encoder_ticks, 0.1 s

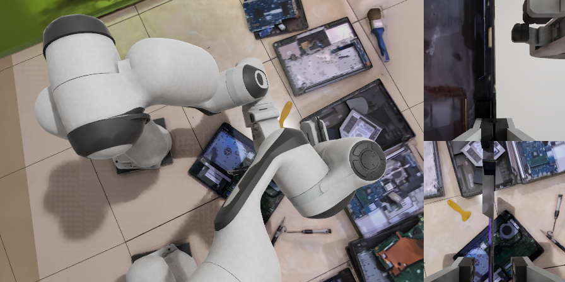R joints 11 -6 18 -128 7 124 70, 442 36 337, -1 9 -100, 0 -100 -9, 33. L joints 30 -10 -25 -157 -85 88 103, 348 52 306, -1 -100 -8, 0 -8 100, 3. Camera 178 21 1123, 3 15 -99, 98 -22 0
2174,1980,2258,595,2133,3459,2849,33,2386,1932,1765,259,1079,3045,3225,3

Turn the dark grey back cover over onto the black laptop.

2174,1982,2258,595,2133,3460,2849,35,2386,1929,1765,258,1080,3045,3225,0
